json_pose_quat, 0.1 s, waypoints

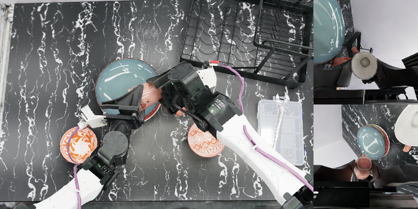R 387 34 187, 56 38 -74, -60 -42 -68, 56. L 367 86 186, 98 -12 -17, 18 8 98, 67. Camera 123 39 1025, 25 0 -97, -1 -100 0
{"right": {"position": [0.387, 0.034, 0.187], "rotation": [0.319, -0.825, 0.432, -0.173], "gripper": 0.056}, "left": {"position": [0.367, 0.086, 0.186], "rotation": [0.505, 0.545, 0.536, 0.401], "gripper": 0.067}}

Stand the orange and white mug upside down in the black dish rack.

{"right": {"position": [0.385, 0.033, 0.187], "rotation": [0.320, -0.825, 0.436, -0.167], "gripper": 0.015}, "left": {"position": [0.368, 0.086, 0.187], "rotation": [0.506, 0.541, 0.536, 0.406], "gripper": 0.090}}
